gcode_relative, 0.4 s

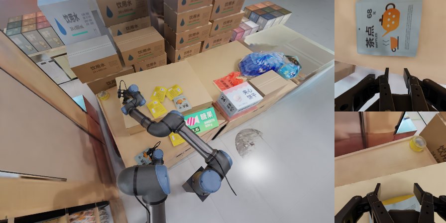R 1029 -212 264, 51 32 -80, 78 -57 27, 69. L 371 -106 75, 10 15 -98, 0 -99 -15, 32. Camera 118 -54 1376, 40 -32 -86, -64 -77 0

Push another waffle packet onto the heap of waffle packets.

T1 G91 G1 X-0.1 Y0.6 Z-10.6 A0.0 B0.0 C0.0 S68.4
T2 G91 G1 X0.0 Y0.0 Z0.0 A0.0 B0.0 C0.0 S31.7
